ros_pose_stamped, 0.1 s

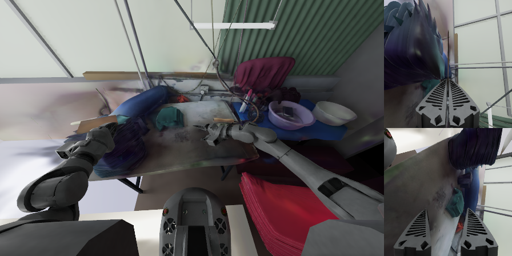R 542 -19 180, 49 65 -57, 31 48 82, 119. L 425 409 374, 93 22 -31, 31 0 95, 2. Base. Head 0 47. Camera 56 25 755, 68 0 -74, 0 -100 0
right_pose: {position: {x: 0.5419, y: -0.0187, z: 0.1803}, orientation: {x: 0.265, y: 0.846, z: 0.435, w: 0.155}}
right_gripper: {position: 0.1188}
left_pose: {position: {x: 0.4253, y: 0.4091, z: 0.3740}, orientation: {x: 0.524, y: 0.615, z: 0.476, w: 0.347}}
left_gripper: {position: 0.0020}
base: {forward: 0.0000, left: 0.0000, turn_left: 0.000}
head: {pan: 0.000, tilt: 0.825}

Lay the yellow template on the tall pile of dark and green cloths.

right_pose: {position: {x: 0.5420, y: -0.0187, z: 0.1801}, orientation: {x: 0.266, y: 0.847, z: 0.434, w: 0.156}}
left_pose: {position: {x: 0.4281, y: 0.4277, z: 0.3647}, orientation: {x: 0.518, y: 0.620, z: 0.481, w: 0.341}}
left_gripper: {position: 0.0000}
head: {pan: 0.000, tilt: 0.824}
